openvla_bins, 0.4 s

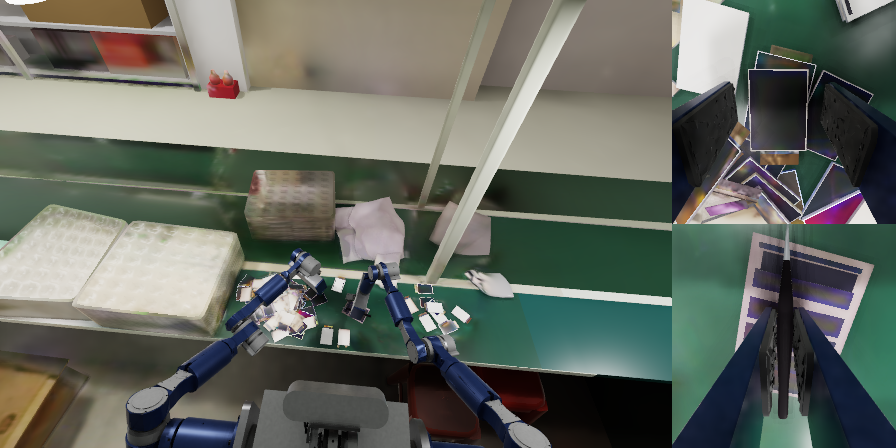R 79 353 1294, -15 62 77, 29 -72 64, 9. L -93 267 1333, 13 52 84, 73 53 -44, 52. Camera 1227, 3 -65 -76

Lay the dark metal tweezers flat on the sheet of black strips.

129 129 130 128 128 129 0 128 128 128 128 128 128 153
